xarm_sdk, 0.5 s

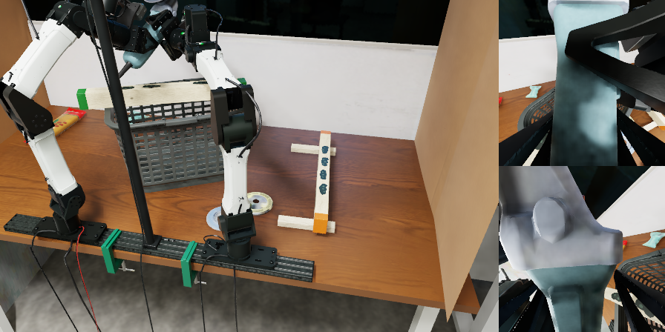R 369 67 501, 47 88 1, 41 -21 -89, 86. L 323 84 477, 80 -33 -50, -35 -93 6, 56. Camera -777 -413 853, 81 14 -56, 18 -98 1
right.set_servo_cartesian([369.1, 67.3, 500.7, -89.1, -27.6, -28.7])
right.set_gripper_position(740)
left.set_servo_cartesian([322.9, 83.7, 477.2, 173.5, -60.1, -15.1])
left.set_gripper_position(486)

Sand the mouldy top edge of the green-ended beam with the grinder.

right.set_servo_cartesian([373.2, 72.9, 504.7, -88.5, -27.5, -29.3])
right.set_gripper_position(398)
left.set_gripper_position(140)
